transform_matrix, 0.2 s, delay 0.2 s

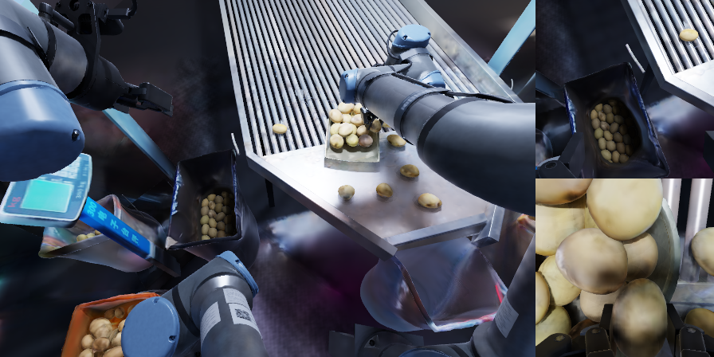R 694 -222 73, 0 0 -100, 40 -92 0, 40. L 370 306 418, 46 -2 -89, -1 -100 2, 87. Camera 67 -1 755, 47 14 -87, 16 -98 -7
right matrix: 0.919 0.395 0.000 0.694 0.395 -0.919 -0.002 -0.222 -0.001 0.002 -1.000 0.073; gripper: 0.040
left matrix: 0.887 -0.005 0.462 0.370 0.005 -1.000 -0.021 0.306 0.462 0.021 -0.887 0.418; gripper: 0.087

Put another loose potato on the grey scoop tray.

right matrix: 0.919 0.394 0.000 0.694 0.394 -0.919 -0.002 -0.222 -0.001 0.002 -1.000 0.085; gripper: 0.064
left gripper: 0.088
